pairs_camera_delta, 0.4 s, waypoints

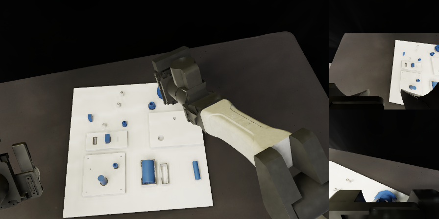R 8 -61 819, -39 -40 83, 88 -43 21, 29. L -289 137 541, -18 -30 94, 97 -21 12, 74. Camera 754, -1 -45 -89

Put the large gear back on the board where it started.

R: position x=+3 y=+8 z=+11 rotation rx=-1.8 ry=+0.8 rz=-0.3 grip=-29 | L: position x=+0 y=+1 z=+0 rotation rx=-0.1 ry=+0.0 rz=+0.1
